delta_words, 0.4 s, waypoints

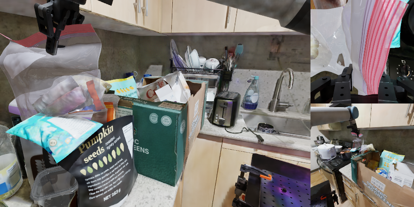R -232 1 422, -40 91 12, -16 7 -99, 25. Camera 479, 1 31 95, 100 -2 0

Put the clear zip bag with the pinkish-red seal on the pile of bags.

R left 13 down 26 near 5 tipaway 0 close 25
